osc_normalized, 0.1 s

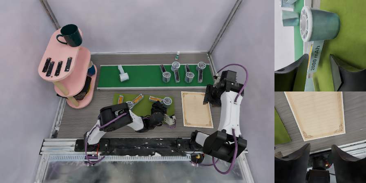R 197 -377 184, 32 -10 -94, -29 -96 0, 43. L 251 -114 40, 77 -54 -35, -46 -9 -88, 42. Camera -166 16 966, 49 2 -87, 0 -100 -2

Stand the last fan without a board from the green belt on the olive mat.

[0.000, 0.000, 0.000, 0.000, 0.000, 0.000, 0.01, -0.030, -0.001, 0.092, -0.013, 0.032, 0.018, 0.02]
